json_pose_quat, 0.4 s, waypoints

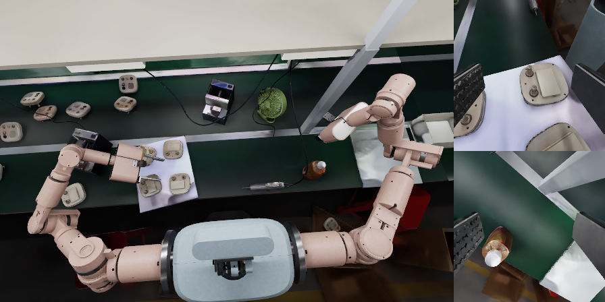R 417 -407 291, 26 1 -96, 60 -78 16, 82. L 344 286 153, -11 -82 -56, -99 15 -1, 82. Camera 61 9 1125, 34 -2 -94, -7 -100 0
{"right": {"position": [0.417, -0.407, 0.291], "rotation": [0.039, 0.936, 0.327, 0.126], "gripper": 0.082}, "left": {"position": [0.344, 0.286, 0.153], "rotation": [0.352, 0.575, -0.670, 0.311], "gripper": 0.082}}

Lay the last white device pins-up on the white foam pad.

{"done": true}
